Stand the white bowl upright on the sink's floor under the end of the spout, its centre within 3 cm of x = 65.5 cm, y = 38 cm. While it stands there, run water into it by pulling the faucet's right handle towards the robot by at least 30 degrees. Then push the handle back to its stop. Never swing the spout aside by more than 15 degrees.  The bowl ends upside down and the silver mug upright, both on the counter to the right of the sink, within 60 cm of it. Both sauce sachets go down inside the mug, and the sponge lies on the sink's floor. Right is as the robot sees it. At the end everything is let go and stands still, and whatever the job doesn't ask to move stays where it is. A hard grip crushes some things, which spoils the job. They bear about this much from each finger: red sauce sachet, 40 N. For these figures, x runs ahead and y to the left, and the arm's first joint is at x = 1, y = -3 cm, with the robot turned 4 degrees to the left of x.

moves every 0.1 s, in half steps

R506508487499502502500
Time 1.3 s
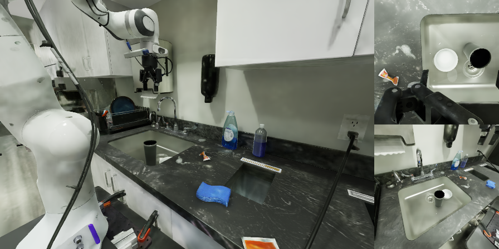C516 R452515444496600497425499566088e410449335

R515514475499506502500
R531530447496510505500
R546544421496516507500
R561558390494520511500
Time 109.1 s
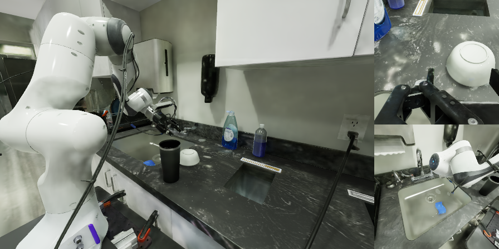C516 R484570452571554454445502417079e426465386

R461420508531522553511
R472450514526514541507
R479474518521508531500
R486494523514504520500
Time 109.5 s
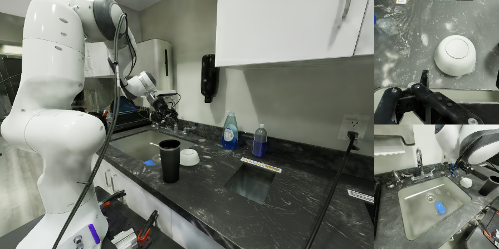C516 R480560450555570455437500422089e426458376

R490506522511500512500
R494510523509498510500
R496512524508498509500
R496510524508498509500
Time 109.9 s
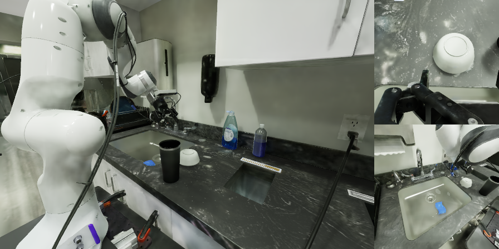C516 R480560450554571455437499423089e426458375

R497510522508498507500
R500508519506500506500
R499504515
R501502511
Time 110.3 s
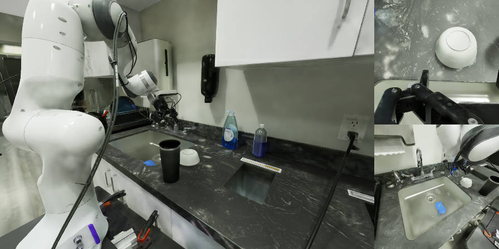C516 R479561452552574457437500422089e426458375

R499500508
R500500506
R501502504
hold
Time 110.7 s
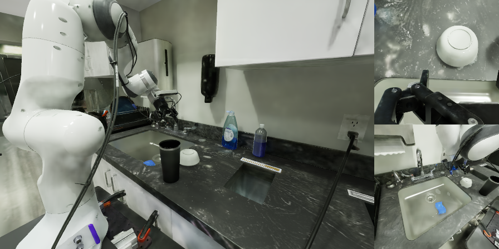C516 R479561453552575458437500422089e426458375

hold
hold
hold
R501498496
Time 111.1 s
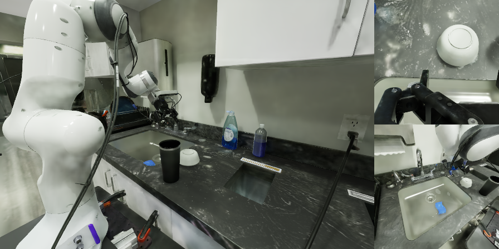C516 R479561454552575458437500422089e426458376

R499496496
R499496496
R499498496
R499496496
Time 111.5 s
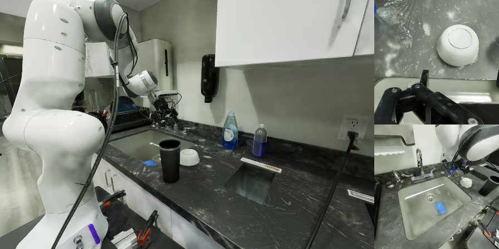C516 R479561454552575458437500422089e426458376

R499496496
R499496496
R499498496
R499498496
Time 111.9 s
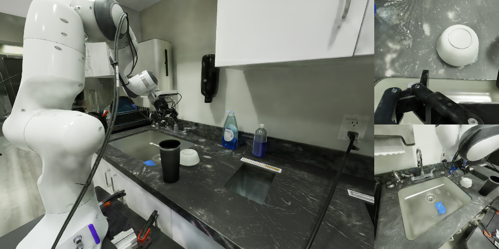C516 R479561454552575458437500422089e426458376

R499498496
R499498496
R499498497
hold
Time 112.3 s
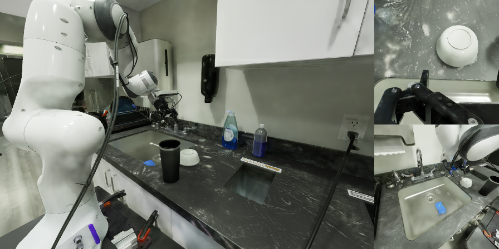C516 R479561453551574457437499422089e426458376

done
